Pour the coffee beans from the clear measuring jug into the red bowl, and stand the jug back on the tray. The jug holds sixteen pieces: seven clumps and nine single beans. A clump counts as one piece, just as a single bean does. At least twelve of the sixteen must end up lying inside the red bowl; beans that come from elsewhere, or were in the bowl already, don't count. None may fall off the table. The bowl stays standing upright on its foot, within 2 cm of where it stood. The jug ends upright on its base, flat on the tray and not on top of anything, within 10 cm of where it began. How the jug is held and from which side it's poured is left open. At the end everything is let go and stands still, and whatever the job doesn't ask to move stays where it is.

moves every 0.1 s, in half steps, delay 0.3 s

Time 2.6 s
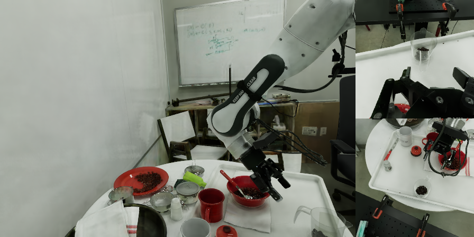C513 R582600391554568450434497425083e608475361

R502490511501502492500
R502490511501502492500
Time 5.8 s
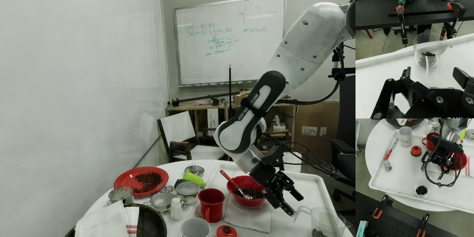C513 R591609386559562448433501426083e606479363

R499504492503504507460
R499506492501504506460
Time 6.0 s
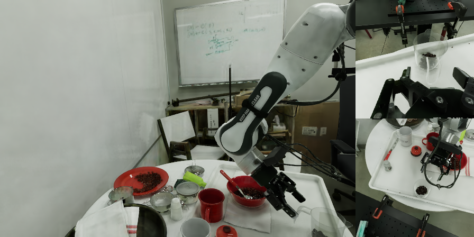C513 R591609385559562448433501426083e606479363

R499506492501504506460
R499506492501504506460
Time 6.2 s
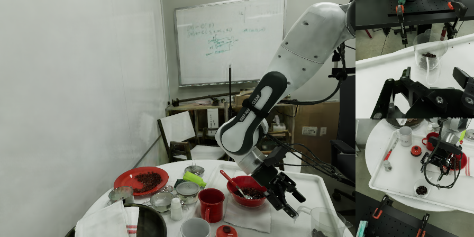C513 R591609385558563448433501426082e606478363

R501504492501504504460
R501502494501502504460
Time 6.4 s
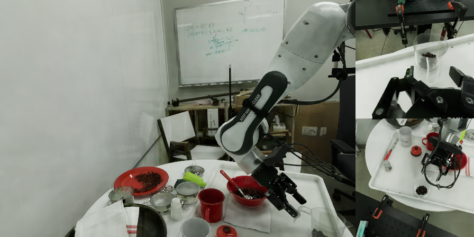C513 R591609385558563448433501426067e607478363

R502500498500502502460
R500498500500500502463
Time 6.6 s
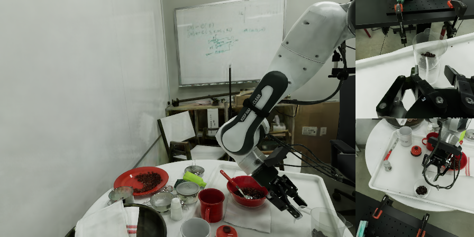C513 R591610385557564448432501426050e607478362

R500500502500500500472
R500500502500500500476
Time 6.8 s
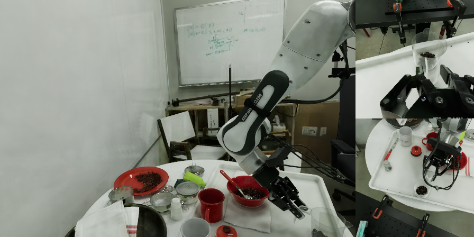C513 R591610384556564448432500427033e607477362

R500502502500500500476
R500502502500500500476
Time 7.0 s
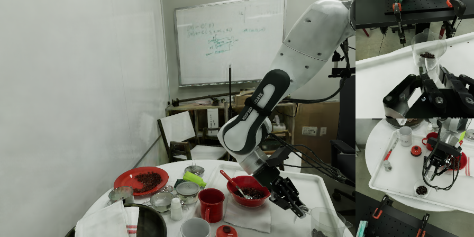C513 R591610384556565448432500427024e607477362

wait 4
R500486502
R500472502
R489434504502494502490
R481398507503490505490
R460378510509476509490
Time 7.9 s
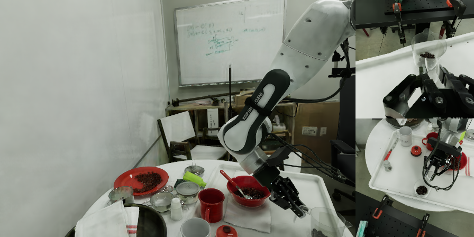C513 R591610384556565448432500427024e608476362

R444374511514464514490
R434390506515454519490
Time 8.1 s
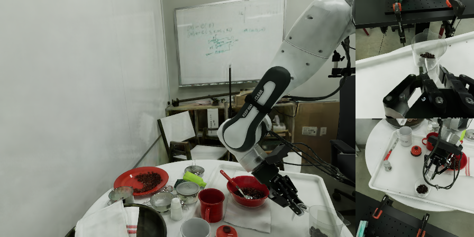C513 R590607385555566449432500427024e608475361

R435408502517450519490
R439428504517450521490
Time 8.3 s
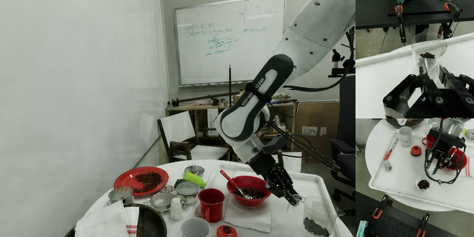C513 R586600387554570452435499424024e611470359

R440444510517450523490
R441454517514450527490
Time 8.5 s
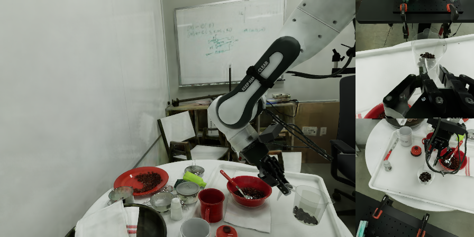C513 R580591388554575461443498418024e613465355

R440458521514450527490
R440462523512450528490
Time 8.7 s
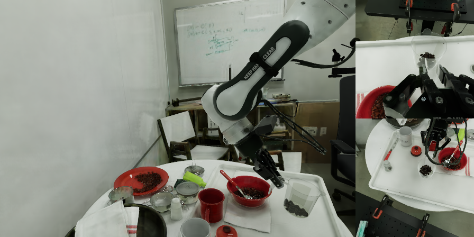C513 R574586388553580471453499412024e614461350

R442462521510448528490
R444466521507448530490
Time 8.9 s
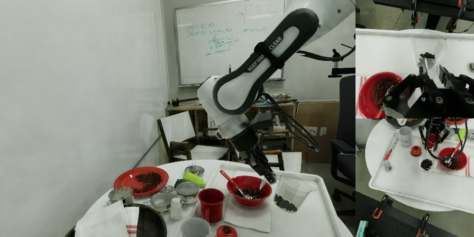C513 R568583390550584479464499407024e616458348

R446468522505448529490
R450472522505450529490
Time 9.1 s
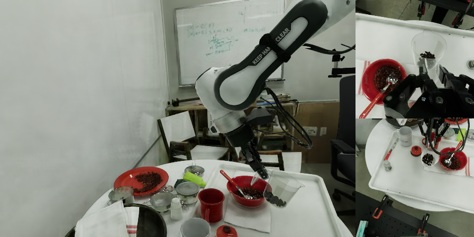C513 R563580392544589487475499403024e617456346

R454474523503450529490
R459478526501450529490
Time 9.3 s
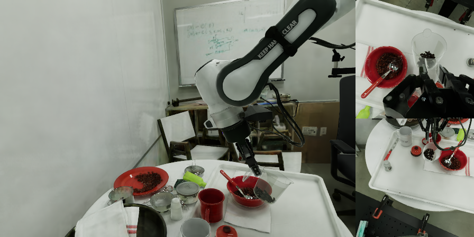C513 R557578393538592494487498401024e619454344

R461482528499450530490
R464484533495450532490
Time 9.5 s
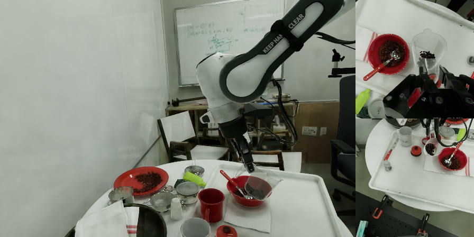C513 R553576395530595498499499400024e621453343

R464488535493452531490
R468492537489456533490
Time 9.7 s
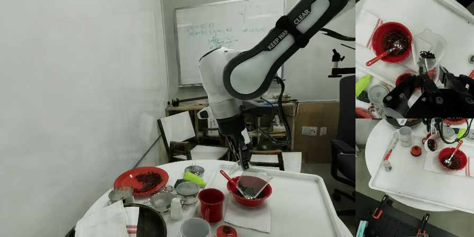C513 R549574397522597502511499401024e623451342

R470494536489462533490
R477496529490470527490
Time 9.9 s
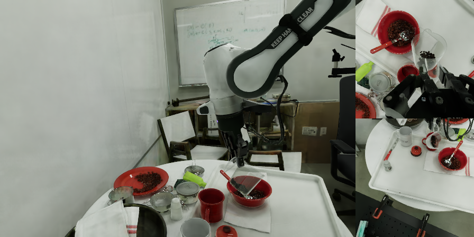C513 R545573400514599503523500403024e625451343

R482498523490478523490
R485500518491482521490
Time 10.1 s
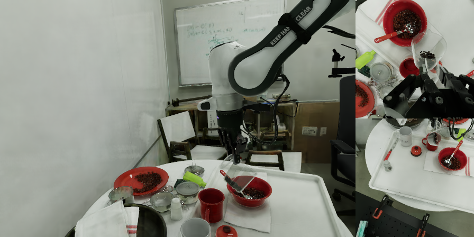C513 R543573403505600501533500406024e626450344

R486502514491486519490
R488504512491488517490
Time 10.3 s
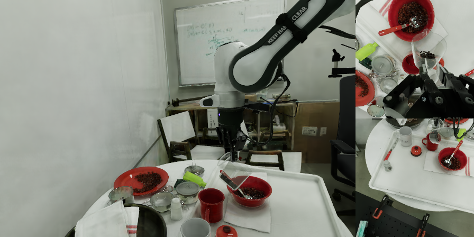C513 R542572406498600499539500408024e627450345

R488506512493488515490
R488508512493490515490
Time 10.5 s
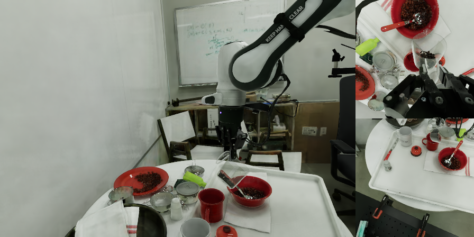C513 R541572408492600496542500409024e628450347

R488508512492492515490
R489510508494494511490
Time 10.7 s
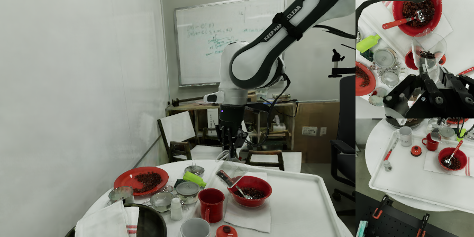C513 R541572409488599494544500410024e629450347

R489510504497496506490
R488512500
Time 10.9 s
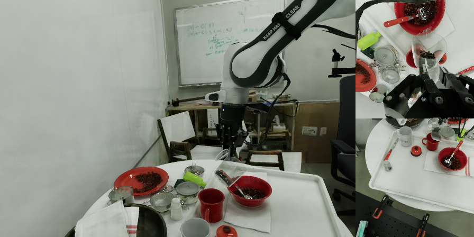C513 R540571410485599492545500411024e630450348

R485512495
R486510496
